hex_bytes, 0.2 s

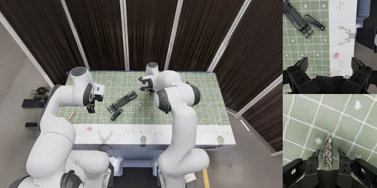R 93 1188 784, 1 100 -1, 39 -1 -92, 34. L -272 903 487, 0 100 1, -2 1 -100, 85. Camera 1219, 1 84 54, 100 -2 0

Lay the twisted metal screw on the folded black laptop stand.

8017FC8468008008009A8800800800800800800004
